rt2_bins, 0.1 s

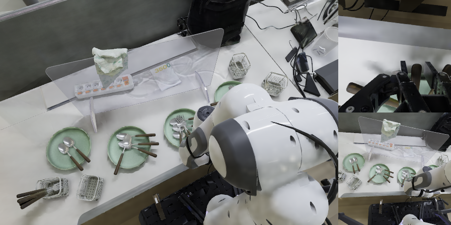R 285 -64 46, -10 -1 -99, -10 100 0, 32. Camera 138 173 1039, 34 -17 -92, -45 -89 0

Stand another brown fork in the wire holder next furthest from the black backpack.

0 128 128 128 128 128 128 172
